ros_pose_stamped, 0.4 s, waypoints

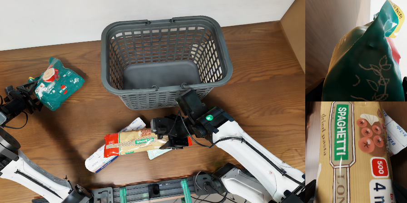R 174 -50 142, 1 65 -76, 100 -4 -2, 72. L 453 431 85, 75 -57 -32, 33 -9 94, 79. Camera 21 -1 830, 39 -5 -92, -13 -99 0
right_pose: {position: {x: 0.1738, y: -0.0502, z: 0.1418}, orientation: {x: -0.680, y: -0.647, z: -0.242, w: 0.247}}
right_gripper: {position: 0.0720}
left_pose: {position: {x: 0.4531, y: 0.4308, z: 0.0854}, orientation: {x: 0.702, y: 0.409, z: 0.224, w: 0.538}}
left_gripper: {position: 0.0785}

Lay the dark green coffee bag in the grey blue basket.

right_pose: {position: {x: 0.1739, y: -0.0501, z: 0.1415}, orientation: {x: -0.679, y: -0.647, z: -0.242, w: 0.247}}
right_gripper: {position: 0.0326}
left_pose: {position: {x: 0.4552, y: 0.4467, z: 0.1174}, orientation: {x: 0.706, y: 0.372, z: 0.270, w: 0.539}}
left_gripper: {position: 0.0386}
